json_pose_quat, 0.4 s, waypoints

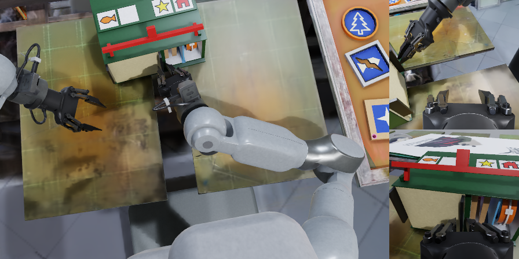R 557 13 106, 78 25 -58, 29 -96 -1, 21. L 426 190 159, -20 -61 -76, -95 31 0, 60. Camera 112 5 1153, 24 -4 -97, -18 -98 0
{"right": {"position": [0.557, 0.013, 0.106], "rotation": [0.074, -0.878, -0.128, -0.455], "gripper": 0.021}, "left": {"position": [0.426, 0.190, 0.159], "rotation": [0.277, 0.551, -0.761, 0.203], "gripper": 0.060}}

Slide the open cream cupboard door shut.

{"right": {"position": [0.567, -0.023, 0.105], "rotation": [0.069, -0.877, -0.132, -0.457], "gripper": 0.022}, "left": {"position": [0.426, 0.191, 0.160], "rotation": [0.277, 0.552, -0.759, 0.203]}}
